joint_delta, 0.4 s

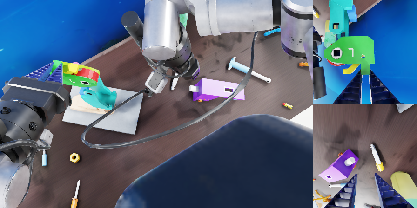R joints -78 -50 81 -85 -79 84 -142, 382 -236 88, -12 -18 -98, 95 28 -16, 39. L joints -29 33 -10 -126 45 70 -92, 467 51 296, 62 -55 -56, 67 74 1, 16. Camera 136 6 878, 25 -15 -96, -52 -85 0

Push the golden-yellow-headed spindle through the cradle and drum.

R502498567391666463541499 L500500500500500500500484
